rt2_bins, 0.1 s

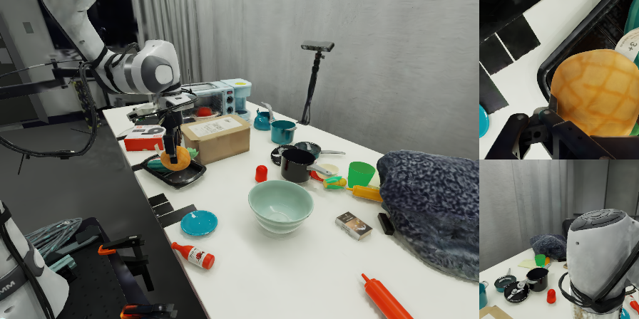R 399 260 92, -3 -8 -100, 49 87 -9, 74. Camera 212 -412 470, 47 72 -50, 84 -55 0

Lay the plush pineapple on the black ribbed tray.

0 129 128 123 128 128 129 155
